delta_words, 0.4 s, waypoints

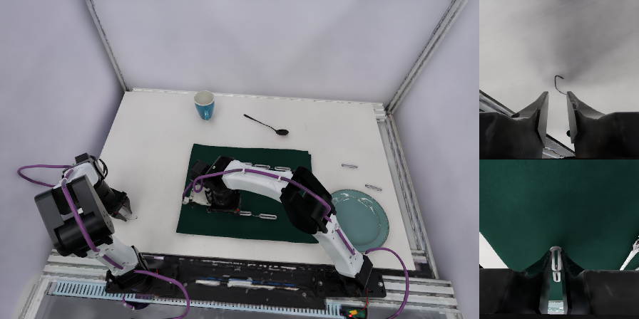R -1 902 382, 3 100 -2, 8 2 100, 12. L -366 901 369, 0 100 -1, 40 1 92, 24. Camera 930, 1 84 55, 100 -1 0

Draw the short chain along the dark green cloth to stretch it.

R left 3 away 2 tipaway 0 close 7 L away 1 tipaway 0 open 1
